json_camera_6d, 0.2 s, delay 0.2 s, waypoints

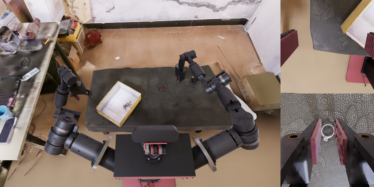R 364 -125 1525, 16 37 91, 59 71 -39, 18. L -408 40 1221, 4 46 89, 100 -7 -1, 86. Camera 1327, -2 -48 -88
{"right": {"position": [0.364, -0.125, 1.525], "rotation": [0.791, -0.603, 0.107, 0.591, 0.706, -0.391], "gripper": 0.018}, "left": {"position": [-0.408, 0.040, 1.221], "rotation": [-0.054, -0.885, 0.462, 0.998, -0.067, -0.012], "gripper": 0.086}}

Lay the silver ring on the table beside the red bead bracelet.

{"right": {"position": [0.359, -0.130, 1.528], "rotation": [0.748, -0.653, 0.120, 0.646, 0.674, -0.358], "gripper": 0.014}, "left": {"position": [-0.408, 0.040, 1.221], "rotation": [-0.054, -0.885, 0.462, 0.998, -0.067, -0.012], "gripper": 0.086}}
